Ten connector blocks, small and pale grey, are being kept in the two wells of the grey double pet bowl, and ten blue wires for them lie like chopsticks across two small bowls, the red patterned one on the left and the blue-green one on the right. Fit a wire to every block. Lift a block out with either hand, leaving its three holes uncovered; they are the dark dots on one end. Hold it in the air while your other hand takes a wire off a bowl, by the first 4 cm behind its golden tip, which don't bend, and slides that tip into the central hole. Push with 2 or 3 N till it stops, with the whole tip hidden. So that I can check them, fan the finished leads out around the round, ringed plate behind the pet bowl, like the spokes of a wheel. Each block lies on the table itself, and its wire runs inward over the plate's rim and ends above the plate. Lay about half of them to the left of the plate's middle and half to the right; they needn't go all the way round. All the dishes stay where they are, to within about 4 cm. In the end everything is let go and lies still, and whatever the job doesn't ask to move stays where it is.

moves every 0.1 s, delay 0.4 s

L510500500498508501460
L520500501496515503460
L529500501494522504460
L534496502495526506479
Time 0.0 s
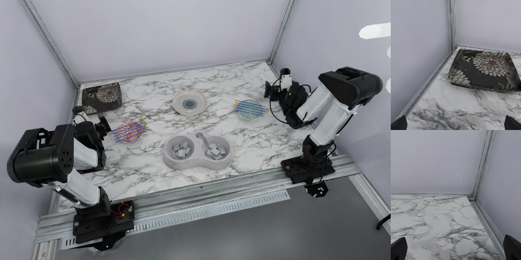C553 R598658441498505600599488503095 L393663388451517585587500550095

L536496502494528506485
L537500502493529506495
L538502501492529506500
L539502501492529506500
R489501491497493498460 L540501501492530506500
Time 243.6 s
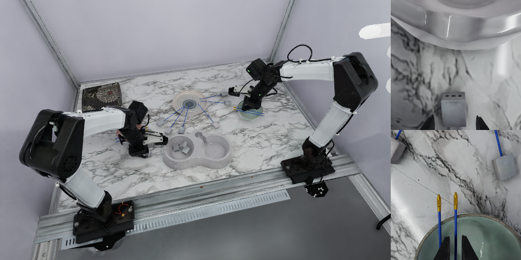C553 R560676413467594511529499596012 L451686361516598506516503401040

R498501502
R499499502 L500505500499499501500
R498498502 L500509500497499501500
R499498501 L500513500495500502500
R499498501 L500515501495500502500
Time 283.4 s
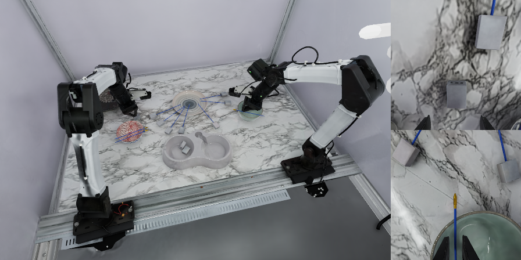C553 R558673409464592513528498596013 L431680413514598516545508411048

L500504499
L500504499
L500504499
L500504499
L500504499
L500504499
L500504499
L500504499
L500503499
L500503499
L500503499
L500502499
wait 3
R500504500499500499500 L503504502499501500492
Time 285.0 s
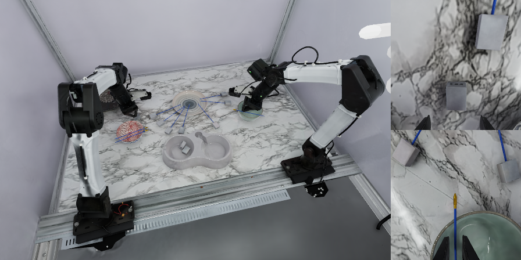C553 R558673409464592513528498596013 L431681413514598515545507411048

R500508500498500498500 L506509504498501500492
R500511500497500497500 L506513504497501500494
R500515500496500496500 L503512505
R500512501497500497500 L503501507
R499508501 L503492509
R499503502 L503489509503500500500
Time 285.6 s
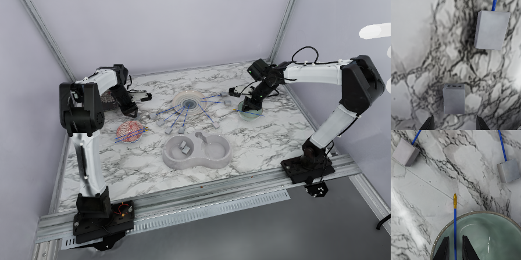C553 R559674409465593512528498596013 L431686412514598511545504411040

R499502502 L503489509503500500500
R499502503 L503490508503500500500
R499502502 L502495503
R499501502
R499500502
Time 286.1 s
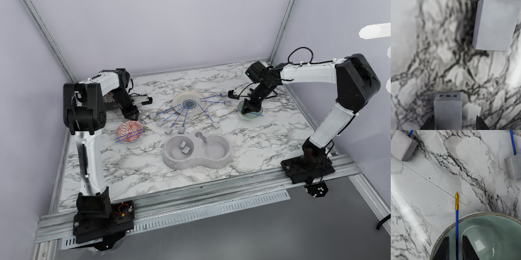C553 R559676409467594510528500596013 L431687413514599511545503411040

R499500503 L499503499
R499500502 L499508499498500500500
R499499502 L499511499497500500500
R499499501 L499515499496500500500
R499498501 L499512499497500500500
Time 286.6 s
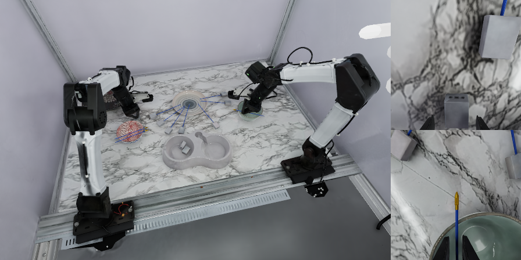C553 R559677409467594509528500596013 L432686414514598512545505411040

R499499501 L499507498
R499499501 L499502498
R499499501
hold
hold
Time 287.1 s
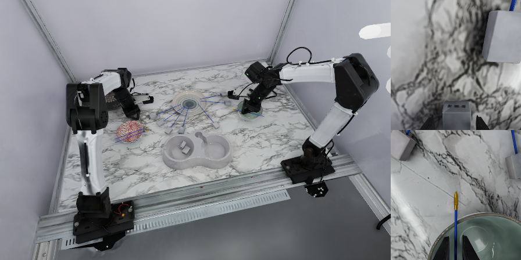C553 R559677409467594509528500596013 L432690414514599509545502411040

R499499501500500500487 L499501499499500500470
R500499500500500500487 L499501499499500500470
R500500500500499500494 L499501499499500500480
L499502498499500500488
L500502499499500500488
L500501500500500500488
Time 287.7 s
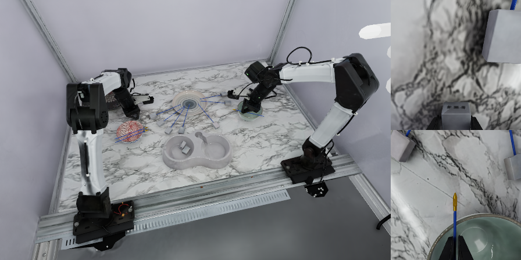C553 R558677410467594510528500596001 L432689414514599510545502411023

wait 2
R501490499503496502499 L500494500501500500490
R500479499507493504499 L501487500503500500490
R495473499511487505499 L501476500505500500490
R489468498513482506499 L501466500507500500490
R482473498514478506499 L504458498508499500490
R476480498513476505499 L507451496508498499490
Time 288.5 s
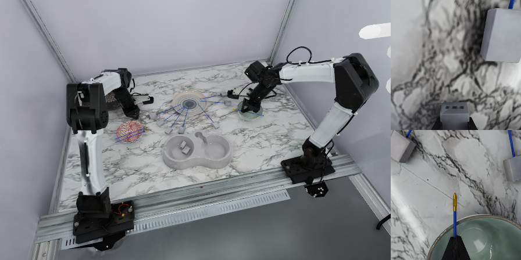C553 R558676410467594510526499597001 L432690414514599509545502411023

R471485498513475506499 L520456489504494497490
R469486500514476507499 L533466481499491495490
R475489501511482506499 L531478481497492495490
R474492502511482506499 L536484478495491494490
R472494502511481506499 L536484476495488494490
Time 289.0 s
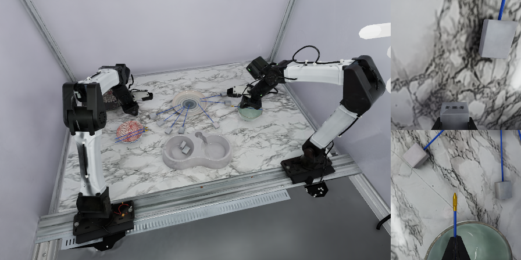C553 R554670410460590515504485599001 L433681415514598514546506412023

R475495502509484505499 L529484479496489494490
R473494502510483506499 L533481478496488494490
R472492502511481506499 L538480478496488493490
R475492502510484506499 L531482480497490494490
R473492501510482506499 L535482477496489493490
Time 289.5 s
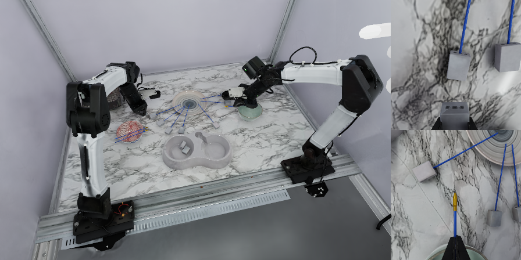C553 R547669410453587516484474595001 L445679408516598509555498416023

R471492501511481507499 L536482477495488492490
R475492501509484506499 L529483480497489493490
R473493501510482507499 L533482479496488493490
R471492500511481507499 L537482477495488492490
R474492500509484506499 L531482482497489493490
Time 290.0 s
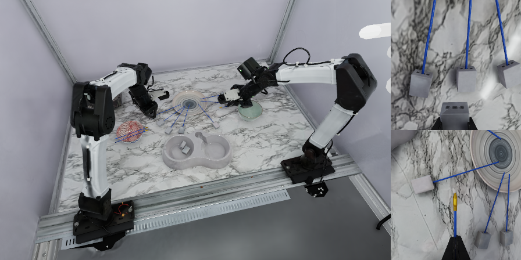C553 R540669411448584516468463587001 L457677403520598505563491423023

R472492499510482506499 L535482479496489493490
R471492499511481507499 L536481477495488492490
R476492500509484506499 L529482481497489493490
R474493499510482507499 L533481479496489492490
R472493499510481507499 L536481478496488492490
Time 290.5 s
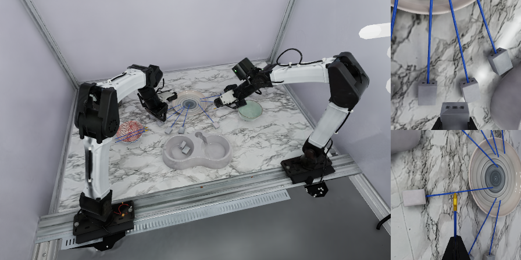C553 R532669412442580514454454576001 L470675397524597501571483432023

R475492499509483506499 L530482483497489493490
R473493498510482506499 L535482481497489492490
R473494497510481506499 L537481482497488491490
R476494497509483506499 L531482486498489492490
R472497494506485506499 L530481490499490492490
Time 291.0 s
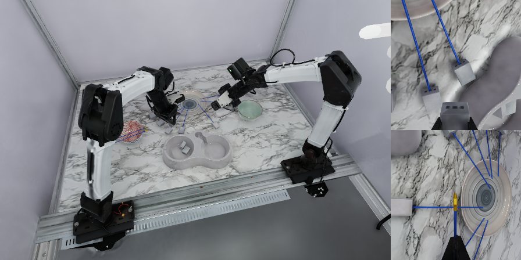C553 R525669413437577511443445560001 L481674390529596496578475442023

R472498491504487505499 L527481495499491492490
R469498490502489504499 L525481499500492492490
R472498490502490504499 L524481501501493492490
R479497492501493504499 L521482503503495493490
R486497491500494503499 L517484508504496494490
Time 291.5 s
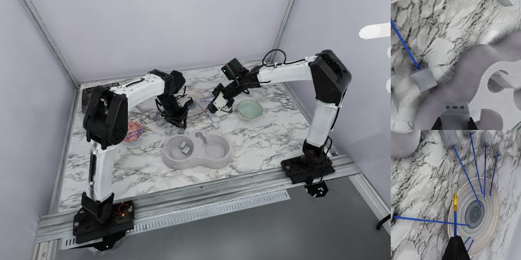C553 R517670413434574506435438545001 L491673384532594493582468453023

R489495490500495503499 L514485511504497494490
R489494489500495503499 L512486514505498494490
R489495487499495503499 L511489514504499494490
R490495487499496503499 L510494513503499495490
R490495488499496503499 L510496514503499496490
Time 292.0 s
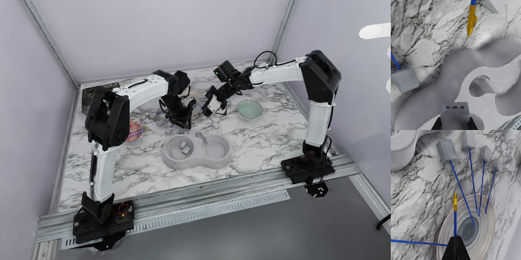C553 R511671411433574503433437539001 L496671383535593493584465459023

R491495490499497503499 L509496511503499496490
R493495492499497503499 L508494509503500496490
R494495495499498503499 L506494506503500497490
R495495496499498503499 L507494506503500497490
R495495496499498503499 L506494506503500497490
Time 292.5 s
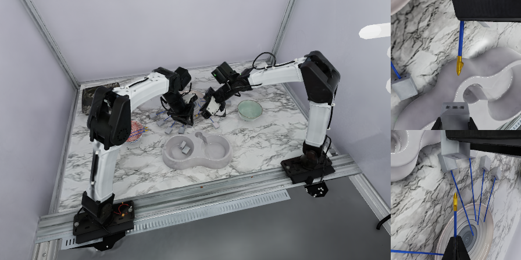C553 R509670408432574501431437536001 L498670386537593495584464459023

R495495496499498503499 L505494506503500497490
R495496496 L505495506502500497490
R496497497 L505496504502500497490
R498498498 L504497503
L502500501
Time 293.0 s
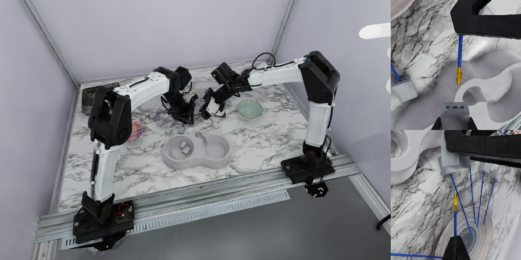C553 R508670407432573500432436536001 L499669387538592496584464459023

hold
hold
L498501498
L498501498
L498501498
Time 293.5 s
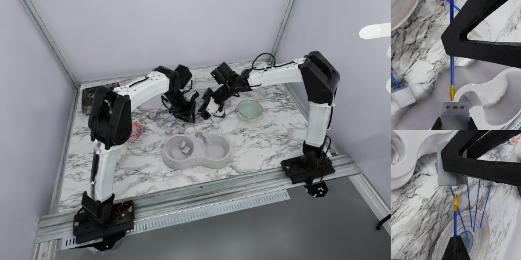C553 R507669406430572498432435535001 L500668388541591498583462458023

L499501497
L499501497
L499501497
L498501498
L498501498
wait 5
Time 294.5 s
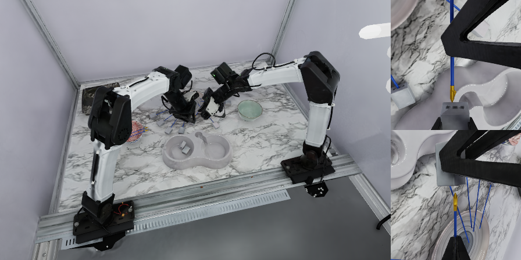C553 R507669406430572498432435535001 L500669388540591497583462459023

hold
R500501498
R500501496500500499499
R500501496
R500501497
R500501497
R501501498
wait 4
R500501497500499499499
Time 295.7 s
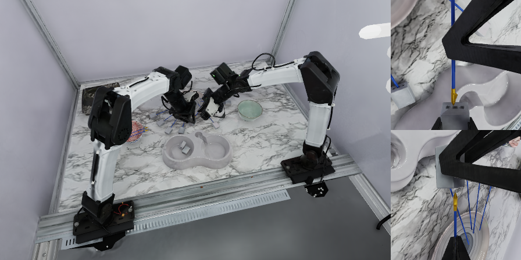C553 R507669405430572498432435534001 L500669388540591497583462459023

R499501494
R499500494
R499500496
hold
hold
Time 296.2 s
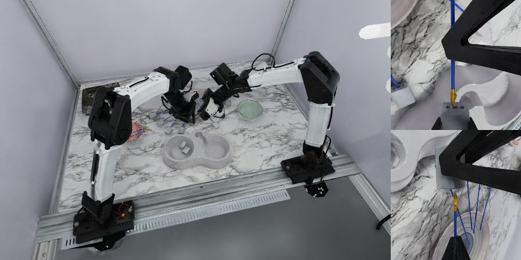C553 R507670405431572498432435534001 L500669388540591497583462459023

hold
R499500497499499500499
R497500494499498500499
R496499492
R494499490500497501499
R494499489500496501499
R494499489500496501499
R495499491500497501499 L501499502
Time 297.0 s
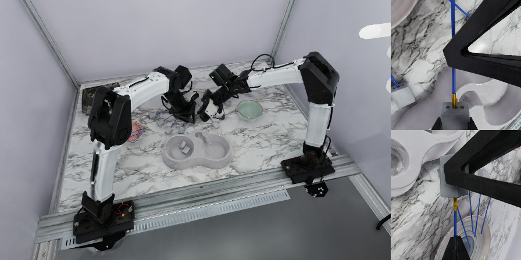C553 R506670403431573497431436534001 L500668388540591497583462459023

R495499492500497501499 L501499503
R496499492499497501499 L501499504
R496499493499497501499 L502499504
R496499493499497501499 L502499504
R496499493499497501499 L502499504
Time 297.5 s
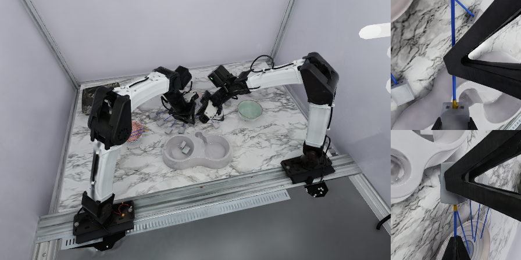C553 R505670402431573497430436533001 L500669387540592496583462459023

R496499493 L502499504
R496499494 L502499504
R497499495 L502499504
R498499498 L501499504
L501499503
L501499503
L501499503
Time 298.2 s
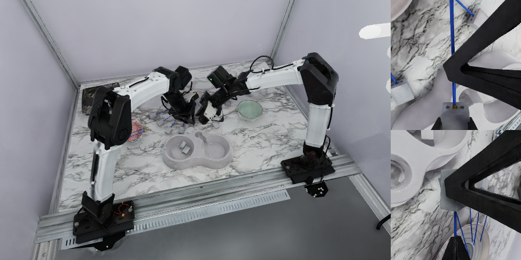C553 R504670400431573496430436531001 L500669387540592496583462459023

L501499503
L501499503
L501499502
L500499502
hold
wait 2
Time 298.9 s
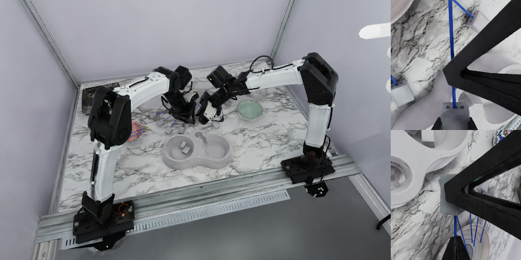C553 R504670400431573495430436532001 L500668387540591496583462459023

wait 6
R500499501500500500515 L501500502
R501499503500501500515
R501499503500501500519
R503503507502503499507 L498502494497500501490
R504504509503504498500 L495504490495500502490
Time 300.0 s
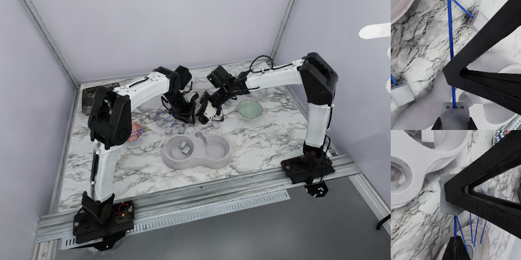C553 R504670400431572494430436532002 L500668387540592496583462459023

R504505510504504497500 L495504489494500503490
R505505510504504497500 L495504489494500503490
R505505511504505497500 L495504490495500502490
R505505511504505497500 L497503493496500501490
R505505510504505497500 L499503496
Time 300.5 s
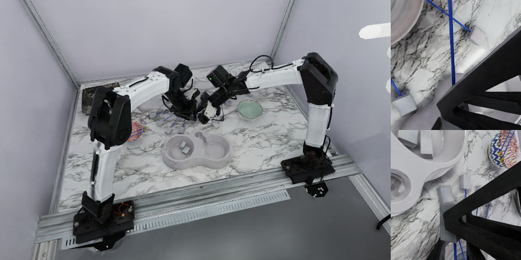C553 R503668398429570490431435532021 L501667390542591501582463457023

R509500511503504498500 L500502497
R514495511502502498500 L500502498
R521488511 L501502499
R527482512
R523481508 L490504508503506501490
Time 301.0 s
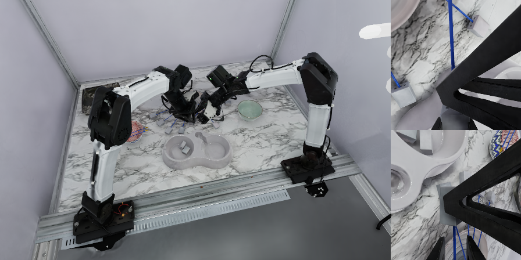C553 R504669399430571493431435531021 L500668388540592498583463458023

R516482501 L479506518507512502490
R509488494 L468509526510517503490
R506493492 L462511532512521505490
R506493493 L472514524510518505490
R505493493 L473519522510520506490
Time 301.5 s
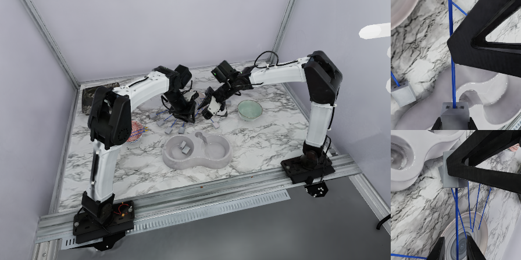C553 R509666405431572497431435532021 L498668389540592498582463456023

R504493494 L471520521510522507490
R503494496 L475518519508518507490
R503498497 L470518524509519507490
R502502499 L466518526510520508490
R502504500 L474516520509518507490
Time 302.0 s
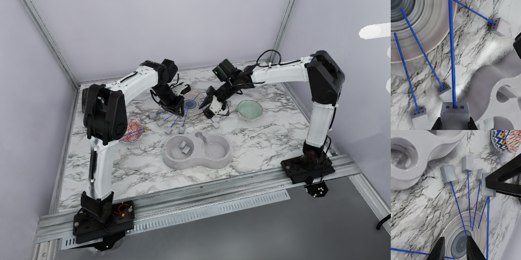C553 R510665404431573495430436531021 L487668398539592502572471437023

R500505491501500495500 L470517522509519507490
R498505482502500491500 L468518523510520507490
R497504483503500491500 L475517520508518506490
R490505476505499487524 L470518522508518507490
R483505475507500485524 L470518523509519507490
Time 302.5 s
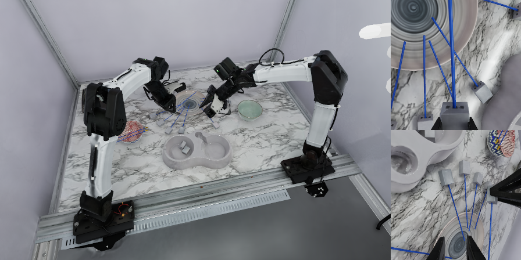C553 R510663403431572494430436531021 L477671407537593506560481423023

R482504480507501486516 L475516520508518507490
R481513476506501483500 L471518521508518507490
R485525475505503478500 L468518523509519508490
R489526481505504479500 L473517520508518507490
R487524477506503479500 L470519521508519507490
